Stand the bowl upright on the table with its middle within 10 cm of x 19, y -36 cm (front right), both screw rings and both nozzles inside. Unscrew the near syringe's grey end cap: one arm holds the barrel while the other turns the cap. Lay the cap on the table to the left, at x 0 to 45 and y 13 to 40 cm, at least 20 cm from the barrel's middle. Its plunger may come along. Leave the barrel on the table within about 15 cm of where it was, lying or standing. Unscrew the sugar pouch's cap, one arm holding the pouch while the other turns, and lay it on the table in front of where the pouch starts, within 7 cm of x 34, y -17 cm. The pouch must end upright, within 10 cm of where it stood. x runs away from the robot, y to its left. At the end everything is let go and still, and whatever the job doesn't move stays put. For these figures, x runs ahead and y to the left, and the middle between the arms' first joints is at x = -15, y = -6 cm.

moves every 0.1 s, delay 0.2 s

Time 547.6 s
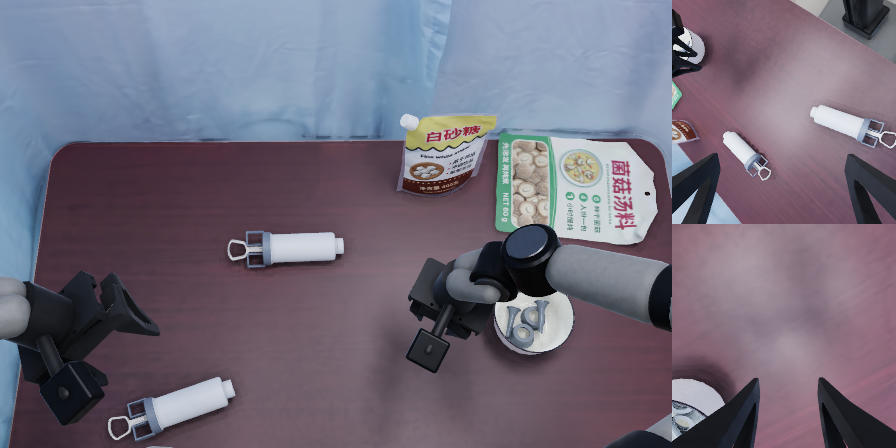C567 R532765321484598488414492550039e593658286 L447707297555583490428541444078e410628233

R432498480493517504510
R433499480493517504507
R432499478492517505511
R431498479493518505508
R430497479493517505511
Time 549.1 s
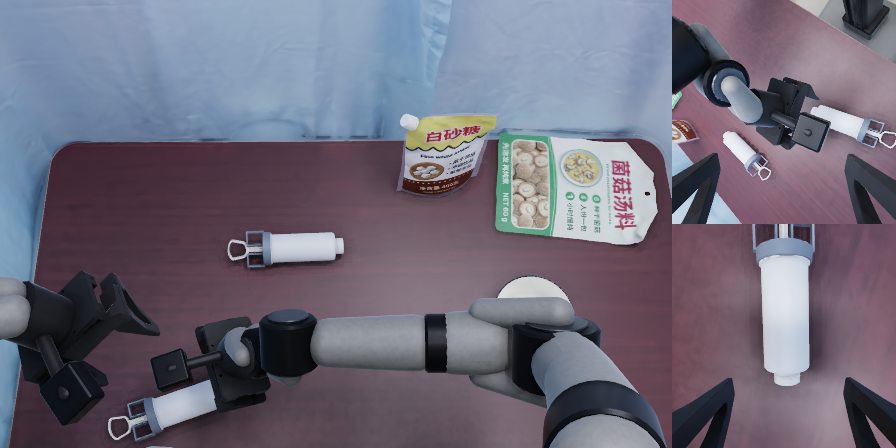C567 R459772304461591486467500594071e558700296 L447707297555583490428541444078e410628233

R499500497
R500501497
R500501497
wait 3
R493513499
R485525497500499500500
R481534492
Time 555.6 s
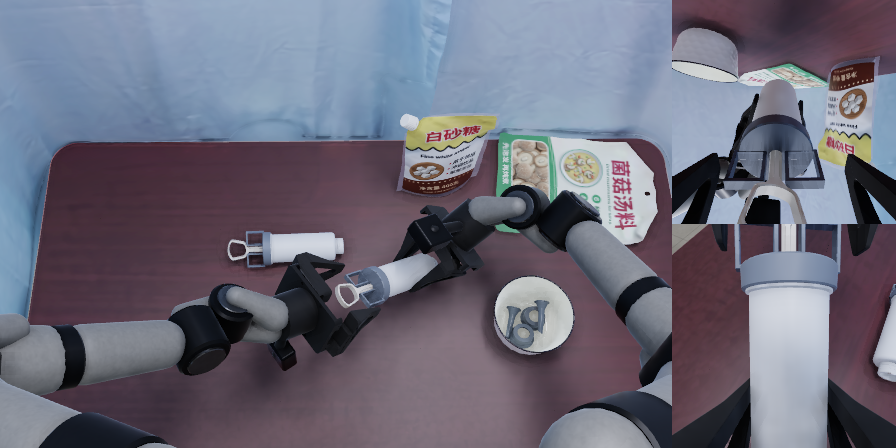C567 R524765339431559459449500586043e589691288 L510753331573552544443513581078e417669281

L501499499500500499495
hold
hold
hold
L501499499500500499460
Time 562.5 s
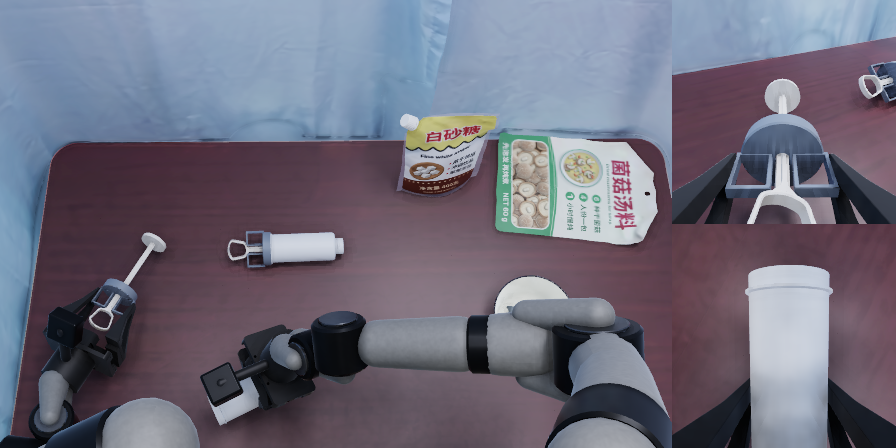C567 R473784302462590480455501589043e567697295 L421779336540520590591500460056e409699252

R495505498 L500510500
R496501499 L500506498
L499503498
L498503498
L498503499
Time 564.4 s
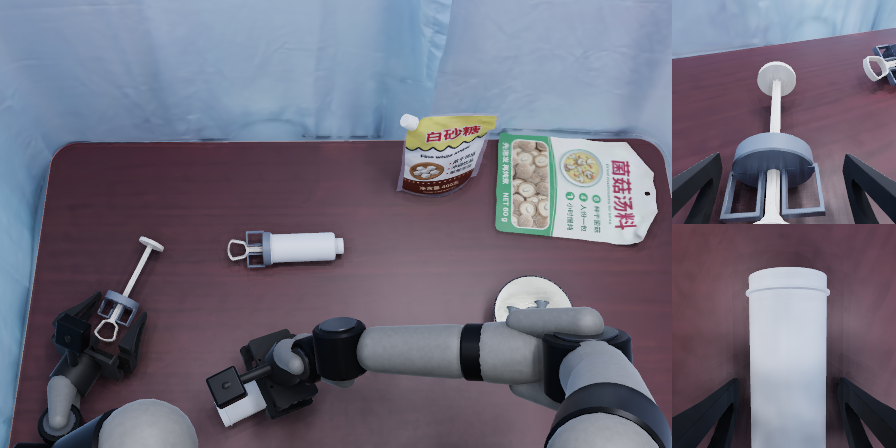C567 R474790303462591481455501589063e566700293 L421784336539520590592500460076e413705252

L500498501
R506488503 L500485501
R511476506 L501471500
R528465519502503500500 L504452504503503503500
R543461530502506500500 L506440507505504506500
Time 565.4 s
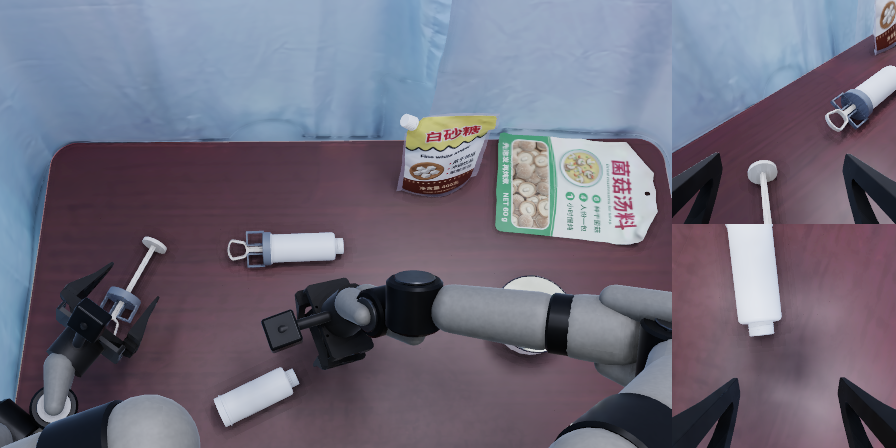C567 R494769319456589490467494594063e586682291 L433759337555516582575533443074e404685255

R552470537504510502500 L540463516524523528500e495485502
R553470537503510503500 L540465514524523528494e494486499
R552471537503510503500 L541470509522523529500
R553472536503510502500 L543476505520523530495
R554472536502511502500 L542468511522524529500
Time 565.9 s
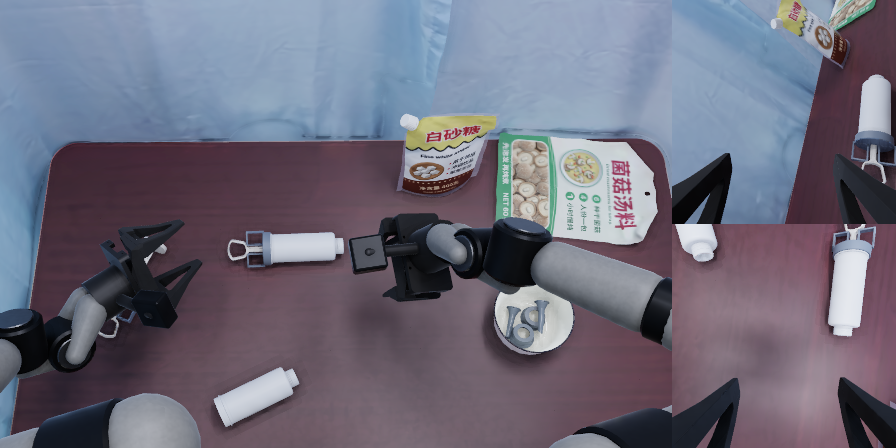C567 R519753340450586505485485598063e599668282 L456742343577520560519583448062e402677258

R553471537502511502500 L541463515524524529495
R552471537503510502500 L542466514524523529500
R549476540503510503500 L545466512523523528494e504503514
R546480544503510503500 L544465513523524528500e508507520
R537490549502510503500 L544467510523524527495
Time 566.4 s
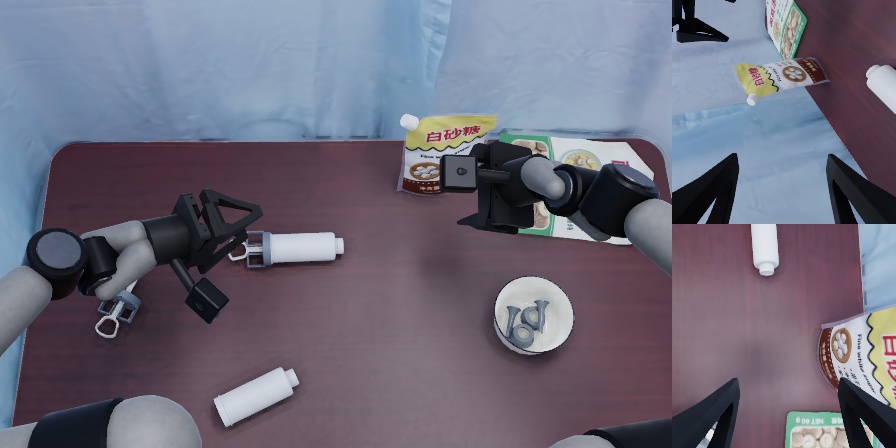C567 R545738361448583521504478598063e604660277 L477729347580547537454588488053e403671263

R525500550502509504500 L545468510522524527500
R510507536501505504500 L537471509518519521500
R502509524500503502500 L529476507513514515500
R498506510 L512492503506506508500
R496502502 L504498502502501502500
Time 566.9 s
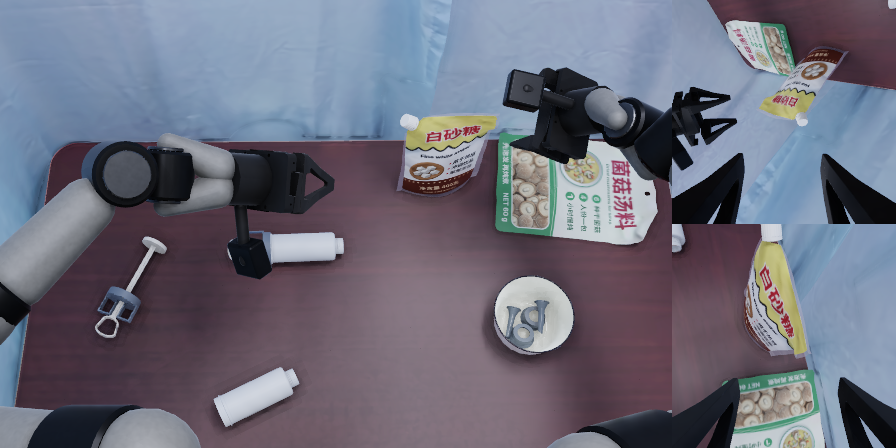C567 R563734385450579534522473594063e601665283 L496714352567569529426555539047e409674276

R498501499 L498502501
R499501499 L498502501
R499501498 L498501501
R499500498
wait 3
R495507503493503503500
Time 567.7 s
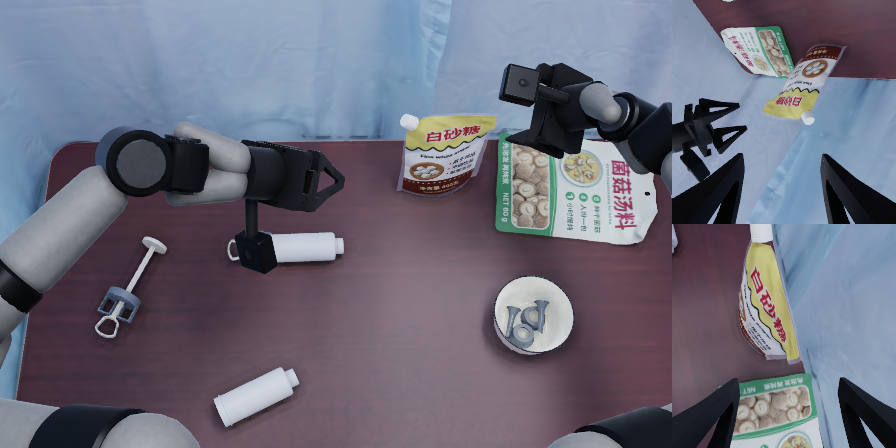C567 R562735387449579534522474594063e598667286 L498713353564571529425550543047e411673279

R492513505487507505500
R485520509482510506500
R480524511480510507500
R477524511489506505500
R476523509
R484519506
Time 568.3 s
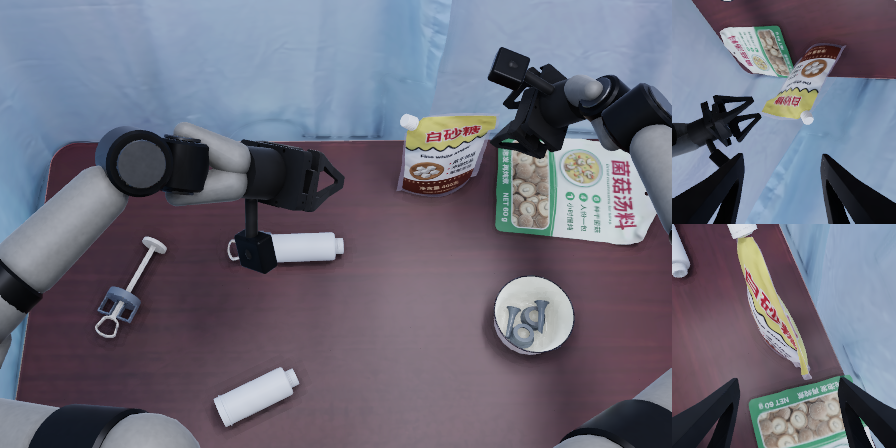C567 R558744389447582520536501593063e590673294 L498713353564571529425550543047e411673279

R491518504
R496508503501501500470
R500501503501501500470
R500500502501500499484
hold
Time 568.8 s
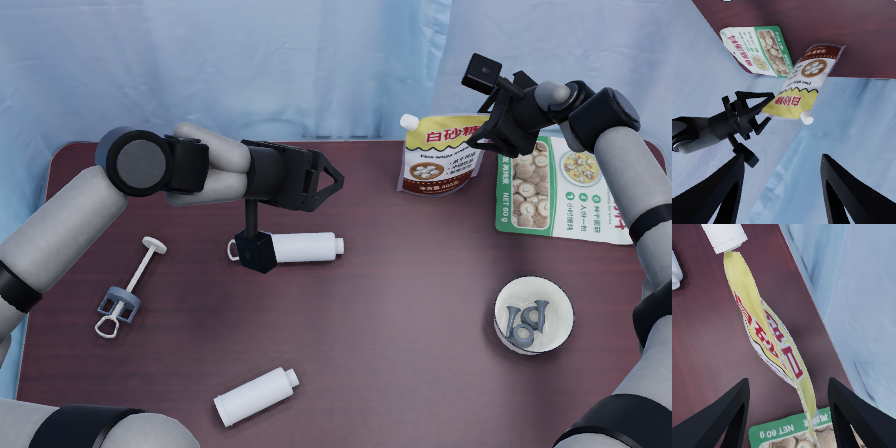C567 R552752391446582519536502593041e583677298 L498713353564571529425550543047e411673279

hold
hold
hold
hold
R500500500500500500466
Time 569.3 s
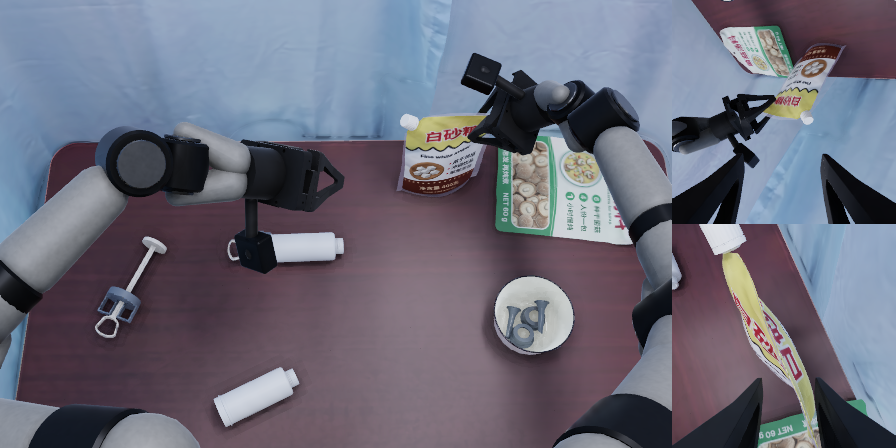C567 R551752392446582520537502593033e583677298 L498713353564571529425550543047e411673279

R500500500500500500466
R500500500500500500482
R501500500500500500495
hold
hold
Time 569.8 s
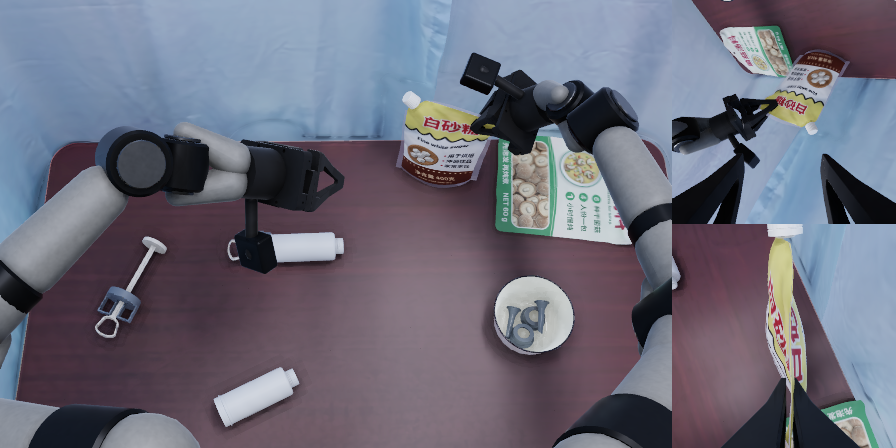C567 R551752392446582520536501593003e584677297 L498713353564571529425550543047e411673279

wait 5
R500490499
R499481497
R496478493501490501497 L504503503501502501500
R494476492504481501497 L508507505502503501500
R491481485505474500497 L516512509504505501500
R489487481506472500497 L521517511505507502500
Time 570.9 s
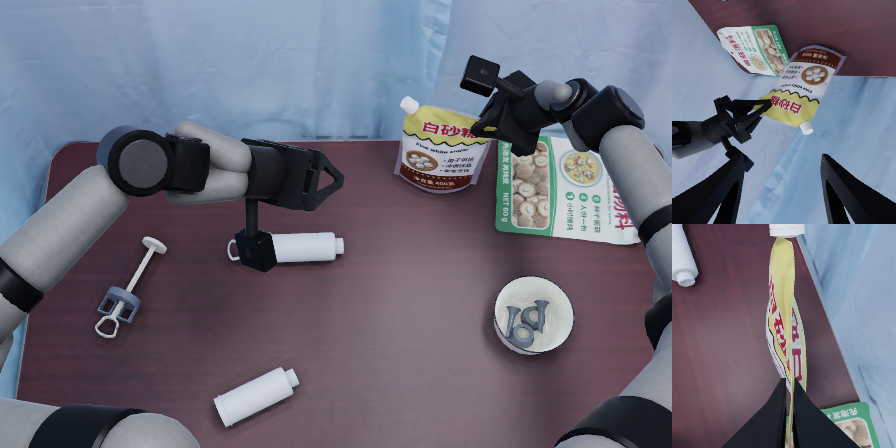C567 R550748388444582514527502596003e586675296 L499714354563571530425548545047e412674280

R488490479505471500497 L526521513505509502500
R488491479504471500497 L529522514505509502500
R492492485504478501497 L527519512504508501500
R491493490503484501497 L524515508503508501500
R494495495501492501497 L516511505502505501500
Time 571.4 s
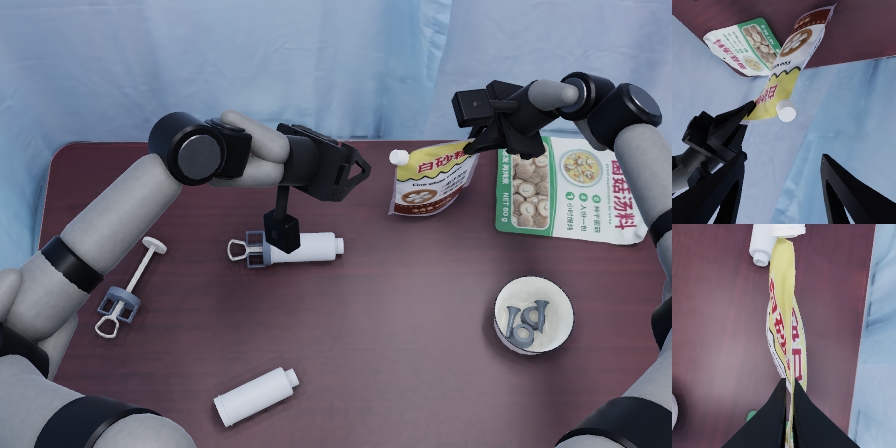C567 R546743377444582492477494597003e587675296 L508723362563571532428538558047e421684288

R496495500 L511508503501504501500
R498495503 L506503501
R498495503 L502501500
R498495502 L502500498
R497495502 L502501498
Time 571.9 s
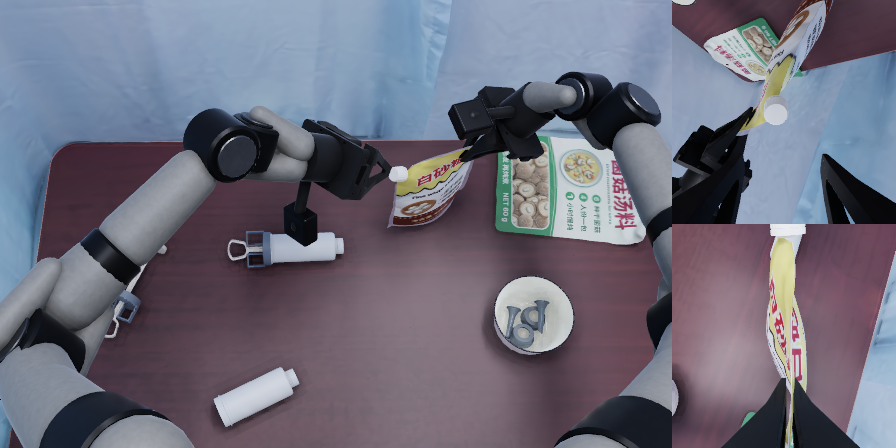C567 R545743375445582487467493594003e586675296 L514727365564571530431535563047e427687291

R498496502 L502501498
R498497501 L502501498
R498498501
hold
hold
hold
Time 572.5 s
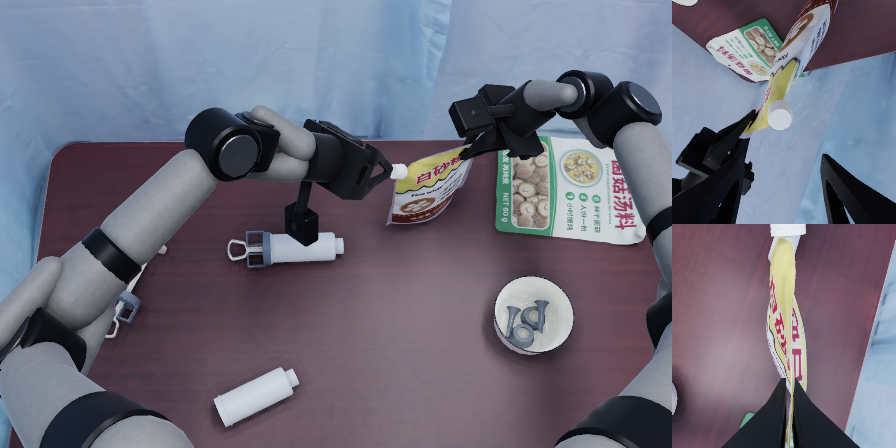C567 R545742375444582487467492594003e586675296 L514727365564571530431535564047e428687292

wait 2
L505508501
L511515501
L517520503500500499493
L519520505500499498493
L515514505
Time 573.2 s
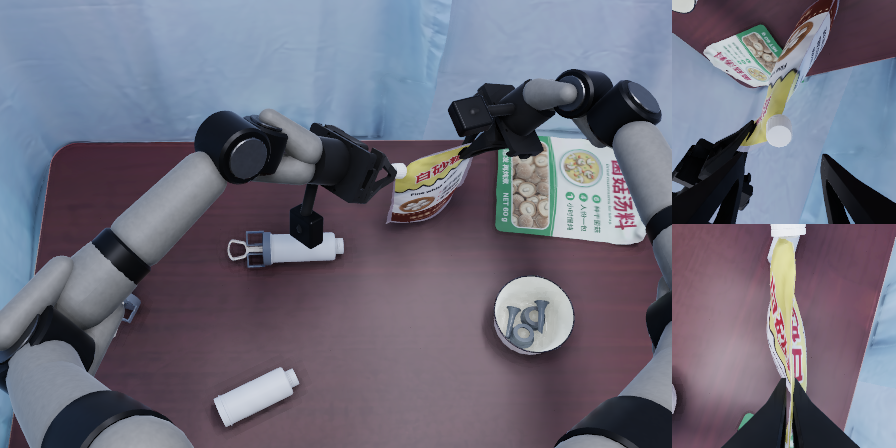C567 R544742376444582487467492594003e586675297 L517731365563572529431534564045e430689293

L512508504
L506503504501500499494
L503500501501500499493
L501499501
L501499502
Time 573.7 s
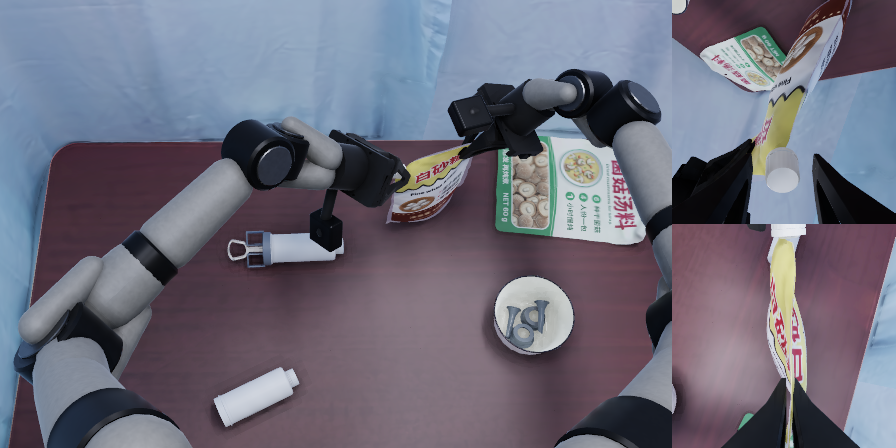C567 R544742376444582487467492594003e586675297 L522737367564572529432535564035e435692294

L501498501
L501498501
L500499501500499500468
L500499501500500500468
L500500501500500500482
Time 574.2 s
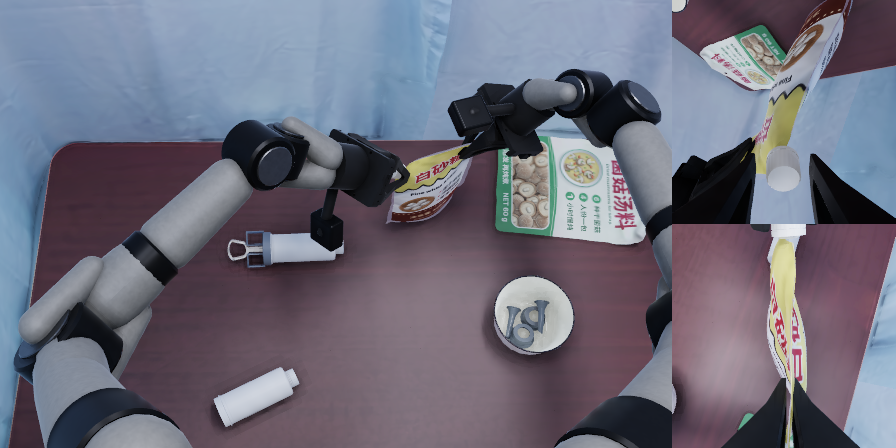C567 R544742376444582487467492594003e586675297 L522737367564571529432535564026e435692294

L500500500500500500482
L500499500500500500482
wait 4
L500500500494494498490
L500500500489488495490
L500500500480479491490
L500501500474472488490
L500502499472469488490
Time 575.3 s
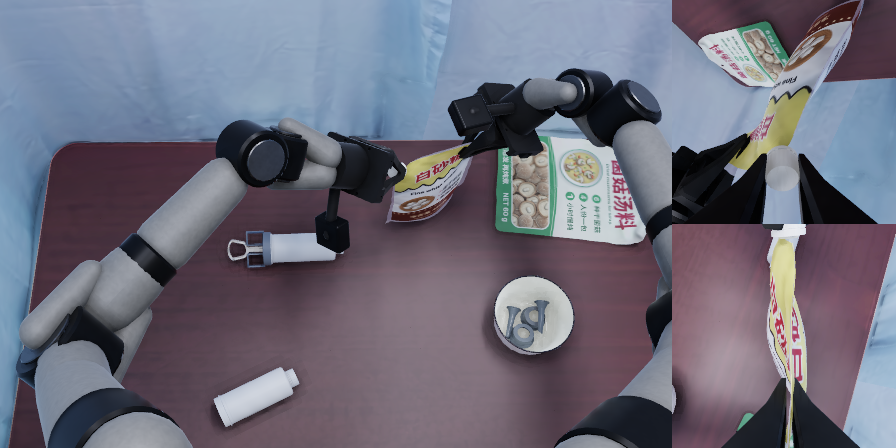C567 R544742376444582487467492594003e586675297 L522737367564571529426546549019e435695293

L500502500472468488490
L498502501471469488490
L497502501471468487490e495514485
R498500499 L497502500472468488490e496515485
R498500498 L497501498472469489490
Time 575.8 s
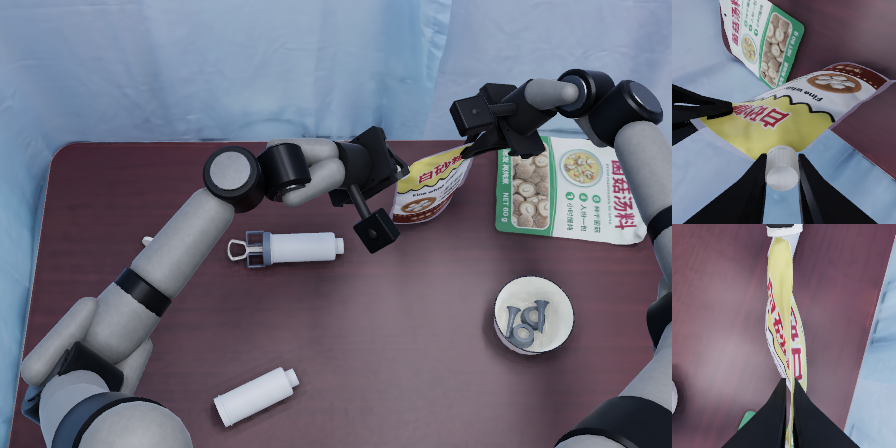C567 R545742376444582488468492594003e586675296 L523736367565570528434571476019e434704286

R498500498 L497501498471470488490
R498500499 L497502498471469487490
L498501498471469487490
L499502498470469487490
L500501499471469487490
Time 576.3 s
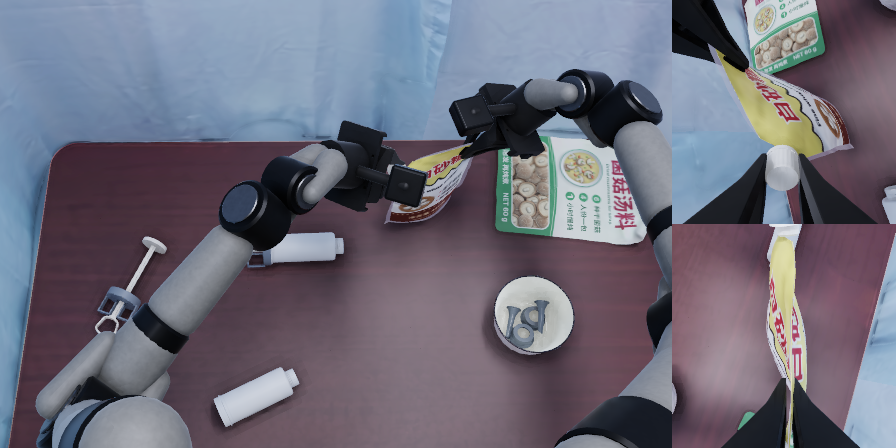C567 R545742376444582487467492594003e586675296 L522735367564571530482552417019e436713280

L501500499471470486490e526511503
L501500499476476488490e523507505
L502500500483481492490
L498497499491489496490
L496494497497497498490
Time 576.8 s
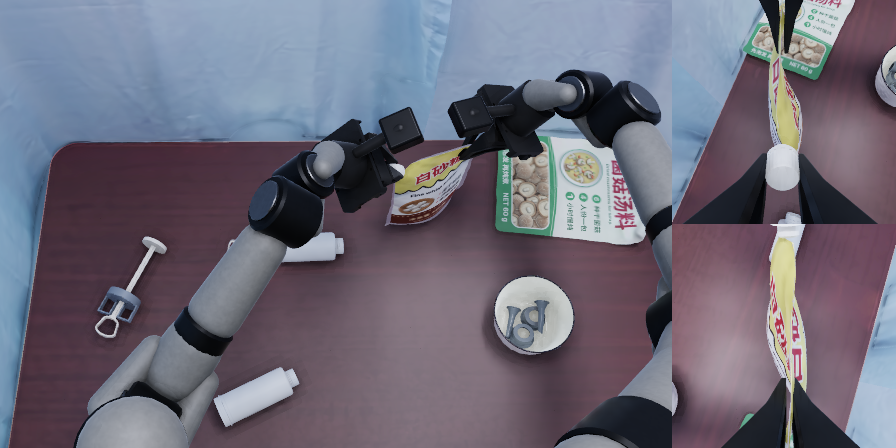C567 R544742375444582487467493594003e586675297 L521735366564571529535506407019e447719280

L493492496
R503501500 L493491496
R505502500 L495494497
R504502500 L499498499
R501502500 L499499500
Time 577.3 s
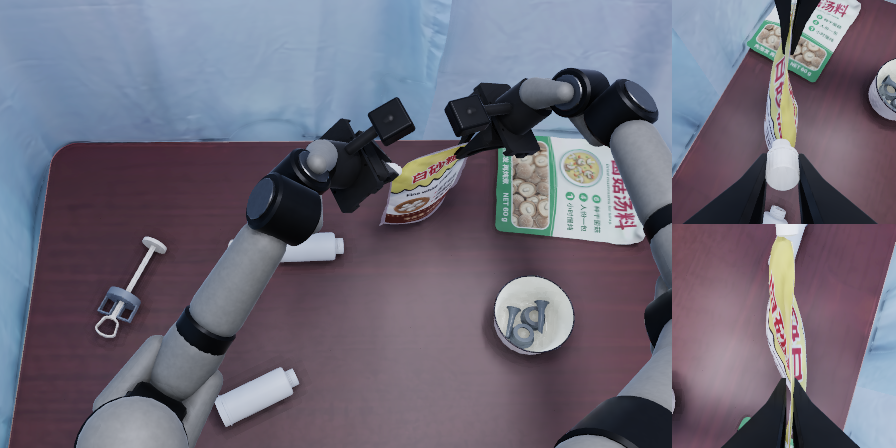C567 R543742375444581486466492594003e585675297 L519733365564571529541500409019e448719280

hold
hold
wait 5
R503502504499509500497 L495500495501503504490
R505503509497519500497 L491500491501507509490
R507503512496527500497 L494513488502514518490
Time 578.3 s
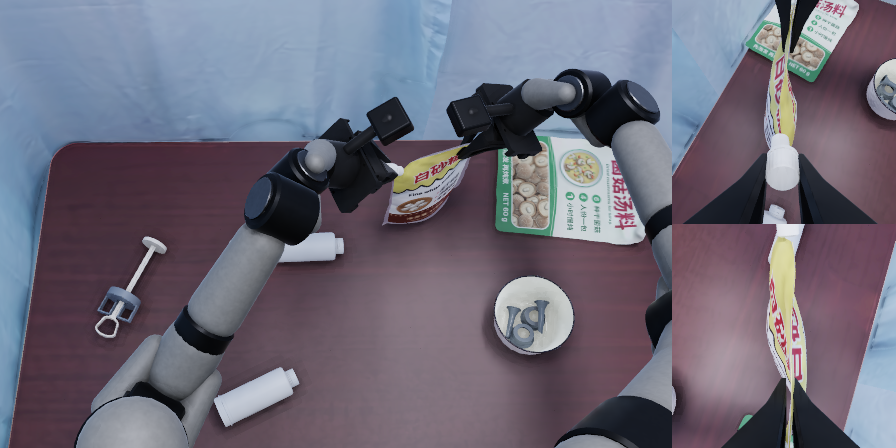C567 R544742376444582488469492595003e586675296 L519733365564571529541500409019e447718281

R508501516496531500497 L499525487503519525490
R508501516496532500497 L499532488503521528490
R508502515496532500497 L497530490503521528490
R504508510497521501497 L499527493504521528490
R501514506498511501497 L500527495504522528490
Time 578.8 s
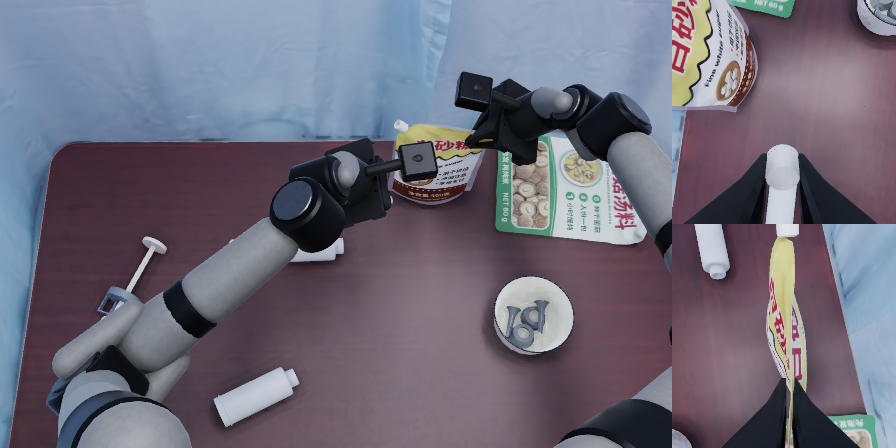C567 R548746383444582513523501597003e590673293 L517743358541590515510511401019e440705288

R499515503499505501497 L506531498503518521490
R496513500 L511535500503513515490
R497504501 L516550505501507508490
R496501501 L523561508500504502490
R498501500 L524561511
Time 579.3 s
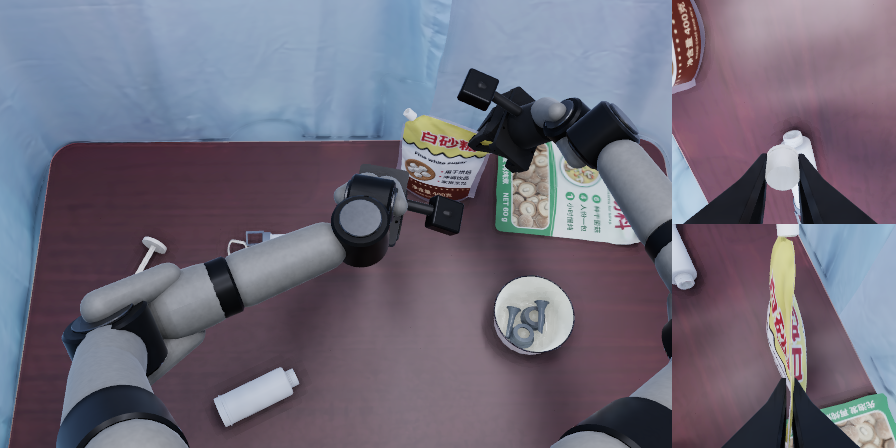C567 R550752385447582519539503592003e589675293 L517761356507599511477513403019e448695297

R498500500 L525557510
R498500500 L522540507
R498500500 L519526503
L513517502
L506514501
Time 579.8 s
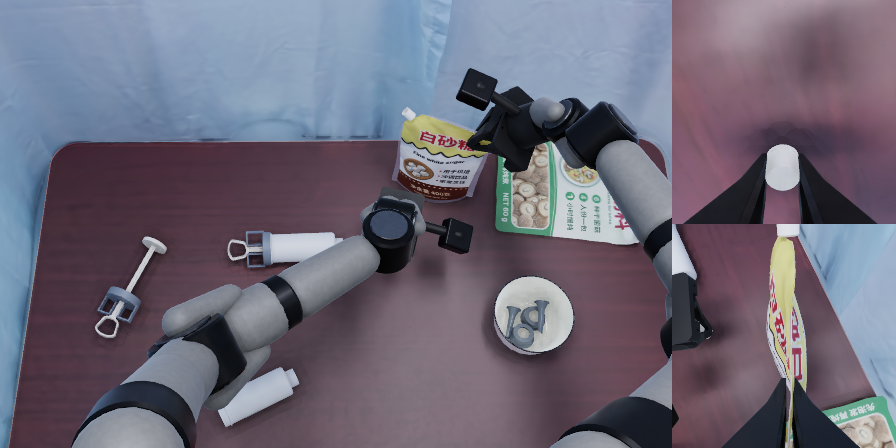C567 R550752385446582520538503592003e589676293 L525788361505599510476511404019e465705296

L504509499
L503504499
L504500500
L504500500
L503501500e502497502
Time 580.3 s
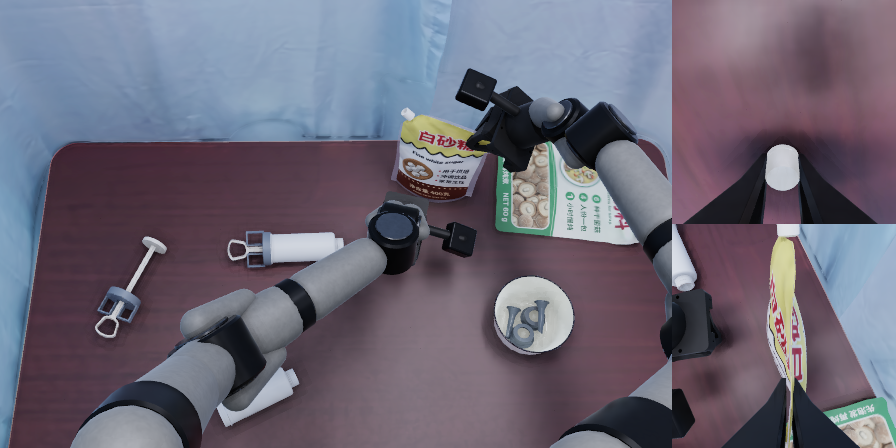C567 R549752385446582520538503592003e589676293 L526792362506599510476512404019e470705296

L503501500e502497502
hold
hold
hold
hold
hold
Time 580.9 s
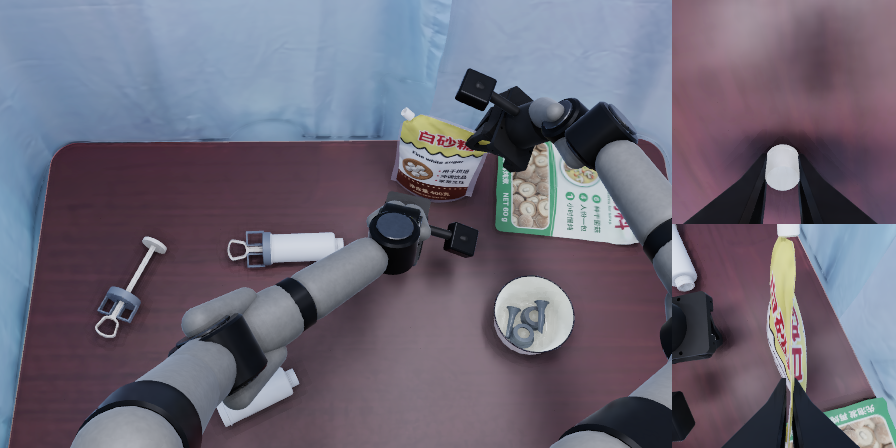C567 R549752385446582520538503592003e589676293 L527792362507599511475512404019e470705296

hold
hold
hold
R500501500500500500540 L500500500500500500521
R500500500500500500540 L500500500500500500521
R500501499500500500540 L500500500500500500517
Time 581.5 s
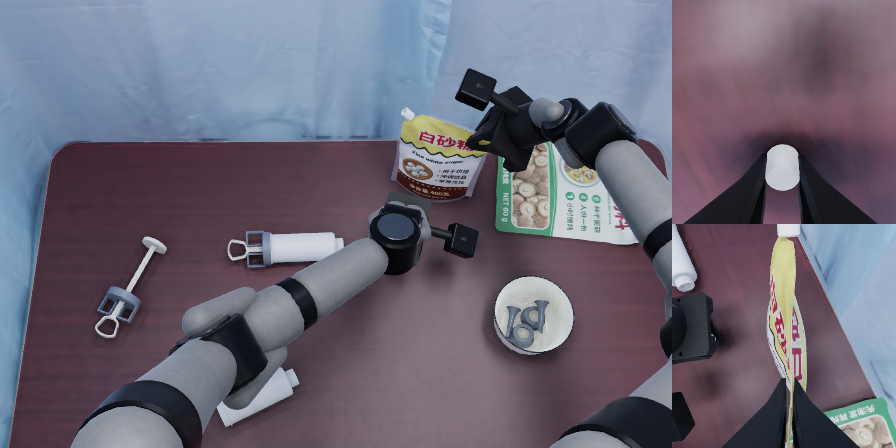C567 R549752385446582520538503592008e589676293 L527792362506599512475513404020e470705296

R501502499499500500520
R501501499499500500507
hold
hold
hold
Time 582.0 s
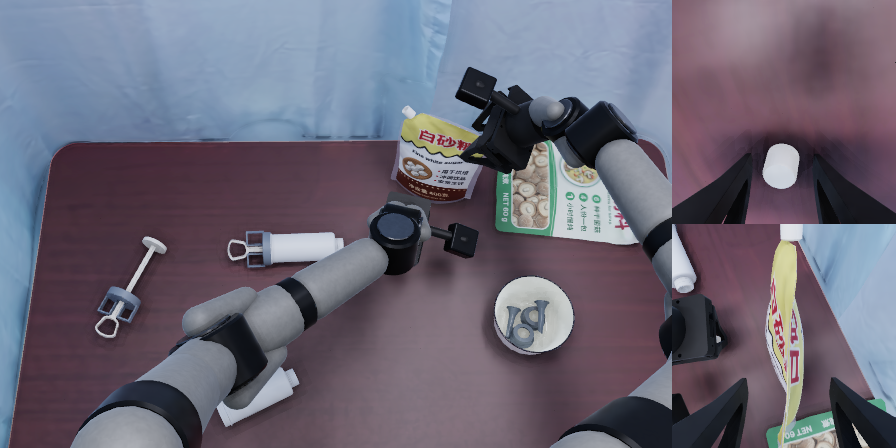C567 R549751386446582520538503592052e589676294 L527792362506599512475513404037e470704296

L500489500
L499477500
R508489497503500498500 L490458497500499501509
R515478494506500497500 L479449493500498501509
R529460488511501495510 L464453486500499501516
R539449481514502494510 L453460481500499502512
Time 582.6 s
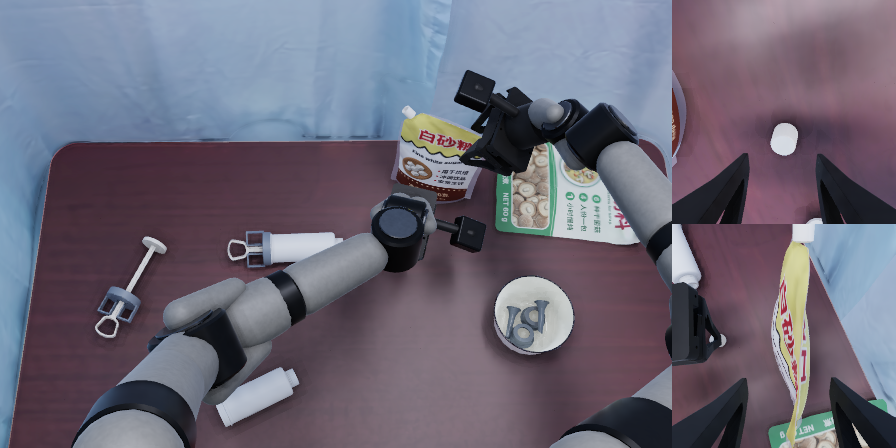C567 R549750384446582520536501593052e591673291 L528779360508599512474514404043e462702297

R530461462509502496511 L449467478499498503516
R517478446503502498506 L453469478499498502511
R506491453500501499505 L466475485500499501509
R505494469 L475484489499499501505
R505493489 L487494493
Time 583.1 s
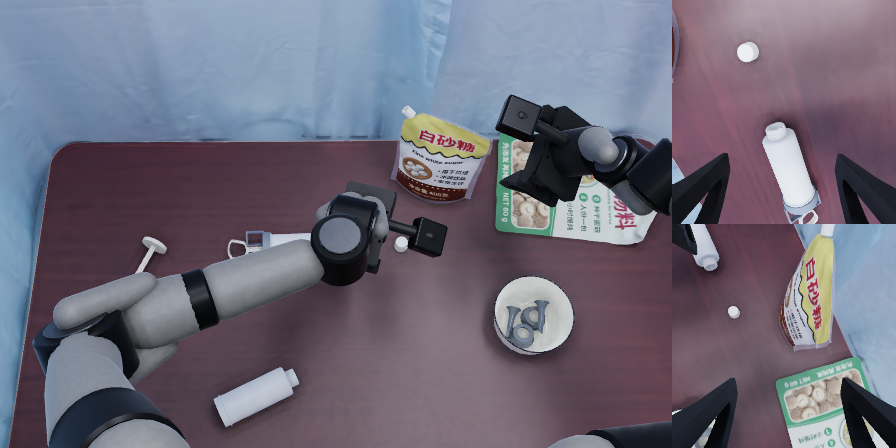C567 R559733366451581531537487592067e606656274 L510759351507599513474514404067e439692294

R502495498 L496498496
R500498502 L497500498
R499499502 L498500498
R500499501 L498500498
hold
hold
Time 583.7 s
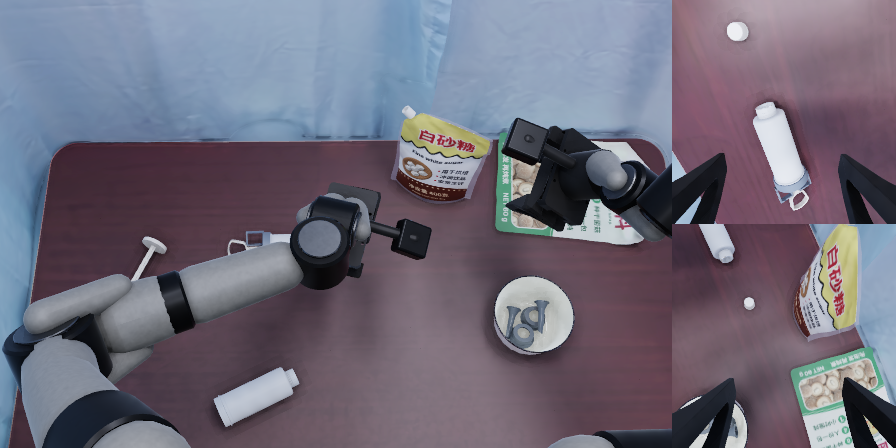C567 R560732360452582532537486592069e608652268 L505757349507599512474513404070e434689293

hold
hold
hold
hold
hold
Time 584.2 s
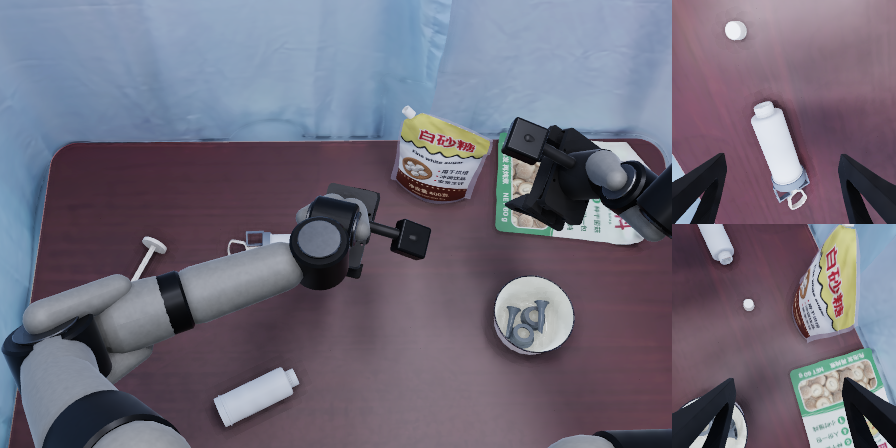C567 R560732361452581532537486592069e608652268 L505757348507599512475513404070e433689293

hold
hold
hold
hold
hold
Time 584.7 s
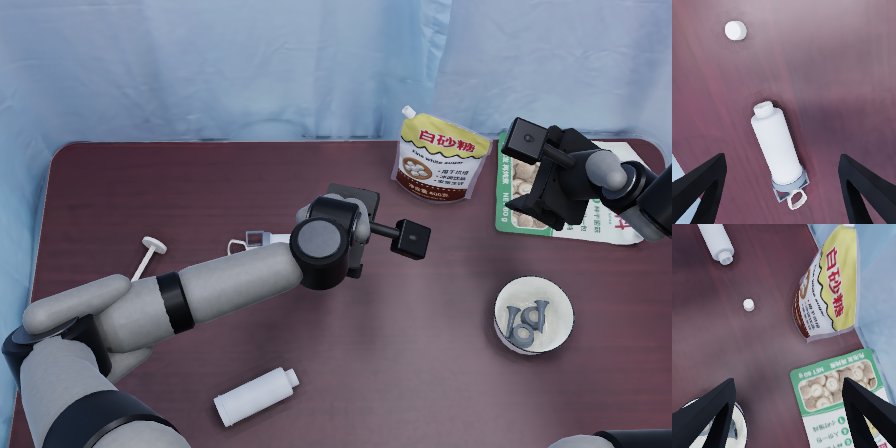C567 R560732361452581532537486592069e608652268 L505757348507599512475513404070e433689293

hold
hold
hold
hold
hold
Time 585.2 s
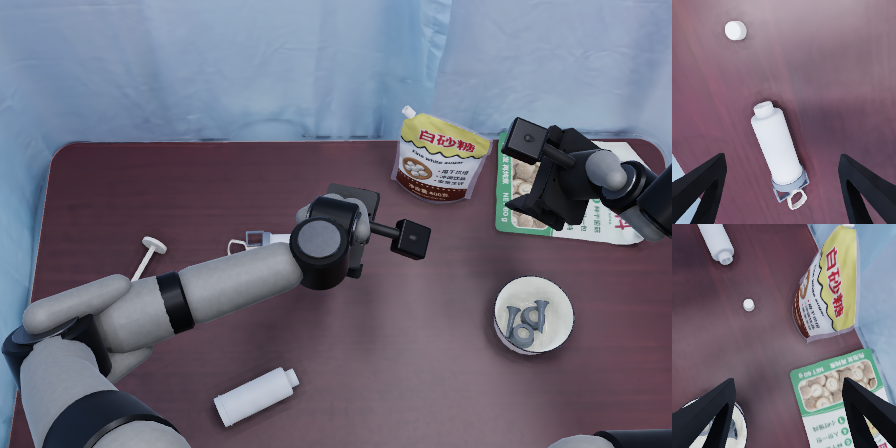C567 R560732361452581532537486592069e608652268 L505757348507599512475513404070e433689293

done
